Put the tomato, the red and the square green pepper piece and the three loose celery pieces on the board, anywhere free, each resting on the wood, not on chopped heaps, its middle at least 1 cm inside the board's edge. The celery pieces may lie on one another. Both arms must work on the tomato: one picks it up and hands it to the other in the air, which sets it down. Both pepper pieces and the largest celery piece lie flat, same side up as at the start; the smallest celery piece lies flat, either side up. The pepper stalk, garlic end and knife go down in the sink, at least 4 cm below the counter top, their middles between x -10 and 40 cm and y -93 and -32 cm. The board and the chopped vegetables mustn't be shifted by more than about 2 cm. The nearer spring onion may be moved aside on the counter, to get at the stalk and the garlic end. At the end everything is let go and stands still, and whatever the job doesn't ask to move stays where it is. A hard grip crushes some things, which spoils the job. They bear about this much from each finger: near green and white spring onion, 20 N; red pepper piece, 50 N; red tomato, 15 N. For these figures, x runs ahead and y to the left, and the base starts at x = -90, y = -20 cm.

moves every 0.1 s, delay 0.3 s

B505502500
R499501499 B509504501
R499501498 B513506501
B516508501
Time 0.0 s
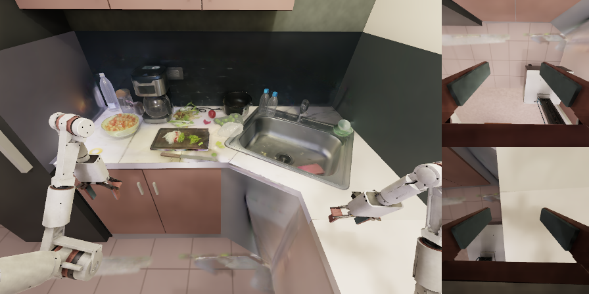C539 R603649335498597524600504495078e624644273 L400646353498600500600502501079e396633301 E500539

B517509501
B518509501
B518509501
B518509501
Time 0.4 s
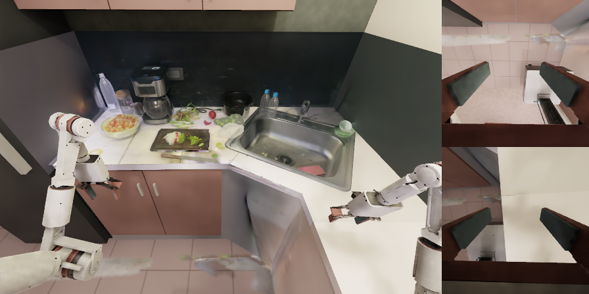C539 R601650334498597524600504494078e621645272 L397646354498600500600502500079e393633301 E500539

B518509501
B517510501
B517510501
B517509501
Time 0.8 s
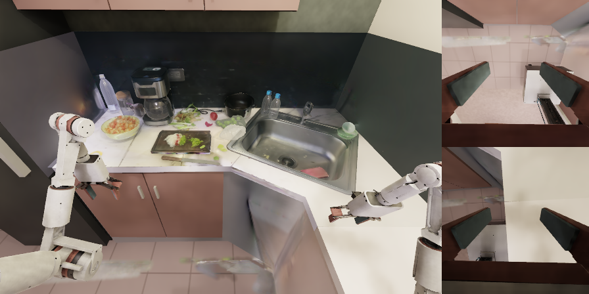C540 R601652332497597524600504496078e622646270 L397648350498600500600502501079e393635297 E500539

B518509502
B518509502
B518509502
B518509501
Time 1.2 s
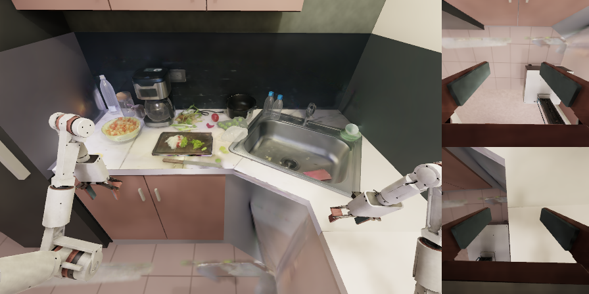C539 R603650332498597524600504495078e624645271 L399646351498600500600502501079e396633298 E500539

B518509501
B517509501
B517509501
B517509501
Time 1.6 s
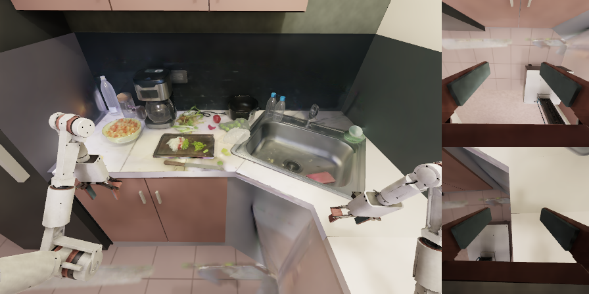C540 R602650331498597524600504495078e623644270 L398646350498600500600502501079e394633298 E500539

B518509502
B518509502
B518509502
B518509501
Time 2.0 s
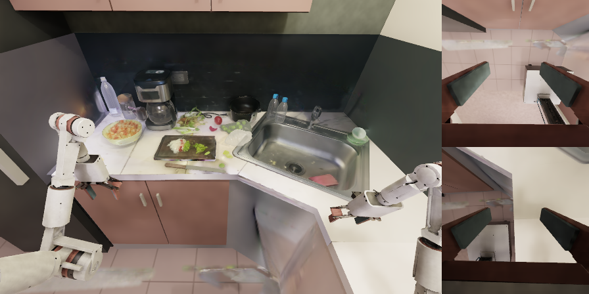C539 R600648335498597524600504496078e621643273 L396644353498600500600502501079e393632300 E500539

B517509501
B517510501
B517510501
B518509502
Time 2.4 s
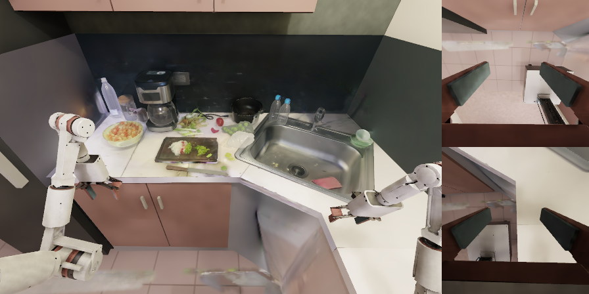C539 R604650334498597524600504494078e624645272 L401646354498600500600502500079e396633301 E500539

B518509502
B518509502
B518509501
B517509501
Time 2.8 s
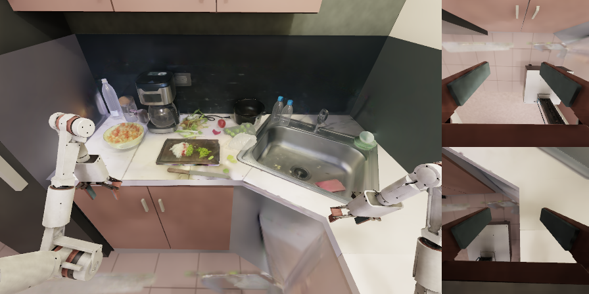C540 R600651332498597524600504495078e621645270 L397647351498600500600502501079e393634298 E500539

B517509501
B517509501
B518509502
B518509502
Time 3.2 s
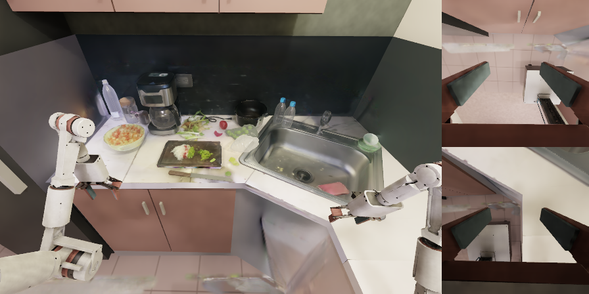C540 R602651333497597524600504496078e623646272 L398647351498600500600502501079e395635298 E500539

B518509502
B518509501
B518509501
B517509501
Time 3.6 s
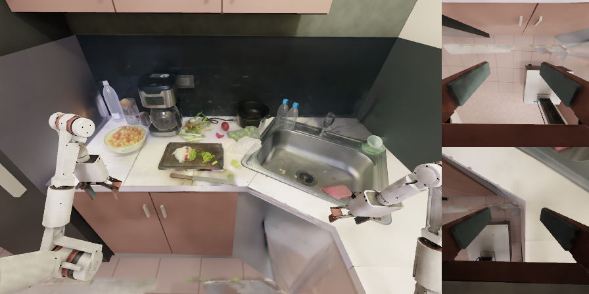C539 R601650335497597524600504497078e623645274 L397647350498600500600502503079e395634297 E500539

B517509501
B517510502
B518509502
B518509501
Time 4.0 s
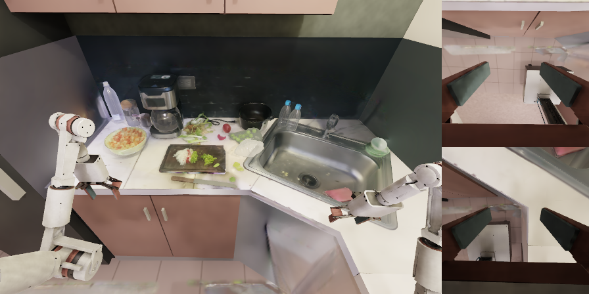C539 R604649334498597524600504495078e625644272 L401646353498600500600502500079e397633301 E500539

B518509501
B518509501
B517509502
B517509502
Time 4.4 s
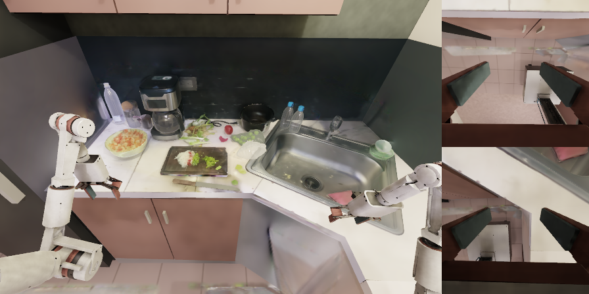C539 R600644333498597524600504495078e620639271 L396640352498600500600502501079e392627299 E500539

B517509502
B518509501
B518509501
B518510501
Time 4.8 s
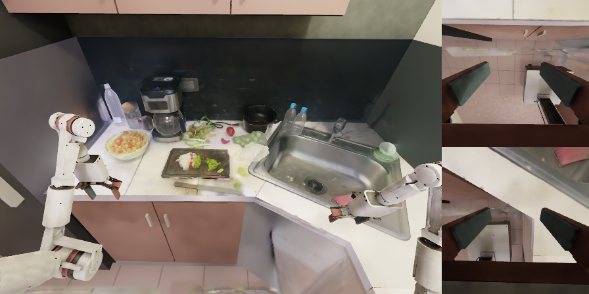C540 R601650334498597524600504495078e622644273 L398646354498600500600502500079e394633301 E500539

B518510502
B518510502
B518509502
B517509501
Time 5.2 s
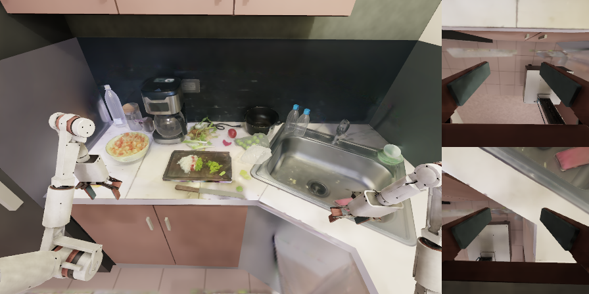C539 R600650333498597524600504494078e621645272 L397647354498600500600502500079e393634301 E500539

B517509501
B517509501
B518509501
B518509502
